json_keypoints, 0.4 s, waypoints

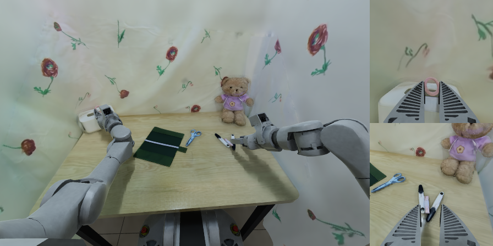R 392 -231 65, 68 22 -71, 31 -95 1, 48. L 606 504 106, 75 66 -4, 66 -75 0, 35. Base. Camera -112 24 578, 78 -1 -63, -1 -100 -1
{"right": {"points": [310.7, -256.7, 149.9, 381.1, -198.3, 65.1, 402.3, -263.2, 65.4]}, "left": {"points": [515.6, 424.8, 110.2, 623.9, 483.1, 105.6, 588.0, 524.2, 105.5]}, "base": [0.0, 0.0, 0.000]}

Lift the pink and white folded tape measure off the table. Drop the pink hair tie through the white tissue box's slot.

{"right": {"points": [310.3, -255.9, 150.7, 380.3, -196.7, 65.7, 401.9, -262.9, 66.0]}, "left": {"points": [516.6, 423.3, 111.4, 628.6, 477.4, 107.2, 584.9, 527.3, 107.0]}, "base": [0.0, 0.3, 0.001]}
